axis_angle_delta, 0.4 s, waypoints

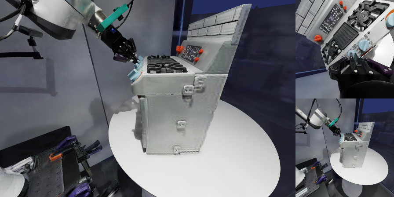R 543 70 366, 56 -44 -70, -83 -23 -52, 10. Camera 266 -362 454, 54 69 -48, 78 -62 -2

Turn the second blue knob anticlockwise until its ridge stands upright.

position: 0.1 0.2 -0.2; rotation: -0.56 0.45 0.70 46.0; gripper: 0.0
